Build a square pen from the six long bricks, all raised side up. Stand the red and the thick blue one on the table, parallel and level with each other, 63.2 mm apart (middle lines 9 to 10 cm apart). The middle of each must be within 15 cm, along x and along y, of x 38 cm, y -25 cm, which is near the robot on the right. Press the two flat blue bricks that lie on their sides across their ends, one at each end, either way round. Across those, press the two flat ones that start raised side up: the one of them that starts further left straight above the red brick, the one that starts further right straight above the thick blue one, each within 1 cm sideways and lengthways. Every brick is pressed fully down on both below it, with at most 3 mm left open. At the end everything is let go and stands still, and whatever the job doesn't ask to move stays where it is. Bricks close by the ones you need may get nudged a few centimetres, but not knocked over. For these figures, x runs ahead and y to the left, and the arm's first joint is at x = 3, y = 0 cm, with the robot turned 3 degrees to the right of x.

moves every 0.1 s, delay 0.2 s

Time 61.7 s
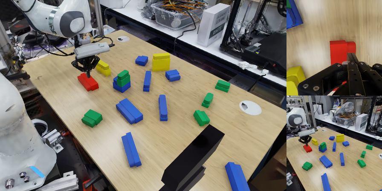C542 R433635433495600495418493443000e407493351

R498504504501499500540
R495508510501499499540
R490514518502498498540
R487518523503497498540
R486519525503497498540
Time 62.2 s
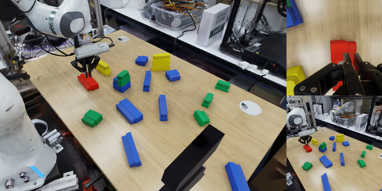C542 R432636434496600496418494442022e408493353

R487517524503497499540
R489515521502498499540
R491513518502499500533
R492511516502499500523
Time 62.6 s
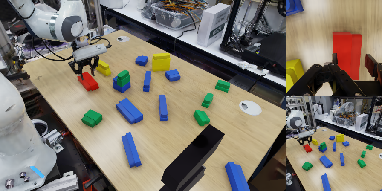C542 R429641439498600498420498440061e411495358

R492509514502499500513
R493509513
R493507511
R494507509
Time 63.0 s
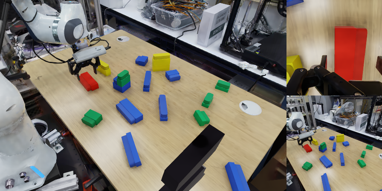C542 R428644442499600499420499439084e414496361

R496508507
R497506506
R497504506
R498502506
